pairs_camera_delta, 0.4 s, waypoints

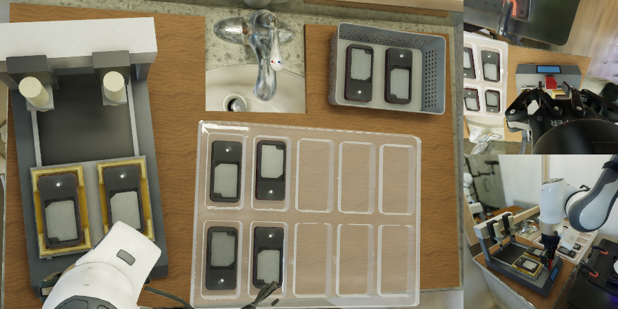R -199 173 721, -24 7 97, -96 12 -24, 56. Camera 868, 23 -7 -97

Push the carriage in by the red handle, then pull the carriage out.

position x=+2 y=+0 z=+0 rotation rx=-0.4 ry=+0.0 rz=+0.4 grip=+1
